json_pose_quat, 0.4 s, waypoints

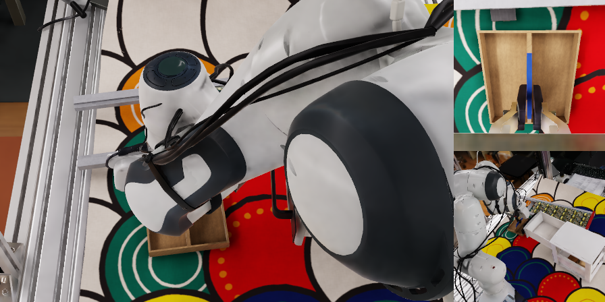R 439 247 50, 0 0 -100, 12 -99 0, 6. Camera -7 207 892, 54 -3 -84, -2 -100 2
{"arm": {"position": [0.439, 0.247, 0.050], "rotation": [0.001, 0.998, 0.059, 0.000], "gripper": 0.006}}

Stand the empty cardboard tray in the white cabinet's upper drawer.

{"arm": {"position": [0.439, 0.248, 0.072], "gripper": 0.003}}
